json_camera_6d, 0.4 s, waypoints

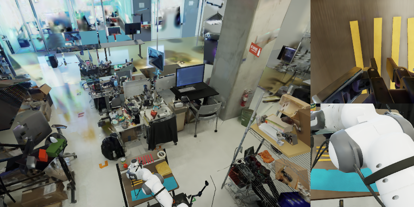R -239 940 2159, 2 83 56, 25 54 -80, 22. Camera 2040, 0 -82 -57
{"arm": {"position": [-0.239, 0.940, 2.159], "rotation": [0.967, -0.156, 0.201, 0.254, 0.541, -0.801], "gripper": 0.022}}

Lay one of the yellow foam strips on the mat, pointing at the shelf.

{"arm": {"position": [-0.242, 0.945, 2.168], "rotation": [0.962, -0.159, 0.224, 0.275, 0.544, -0.793], "gripper": 0.022}}
